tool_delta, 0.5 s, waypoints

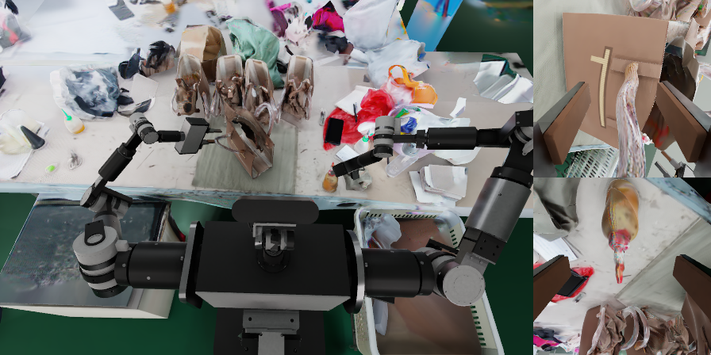R 297 971 609, -17 91 37, -91 0 -41, 74. L -211 951 759, 64 60 48, 46 -80 38, 46. Camera 1160, 0 86 51, 100 0 0

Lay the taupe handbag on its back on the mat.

R500500500501500500499 L496501520500516500499
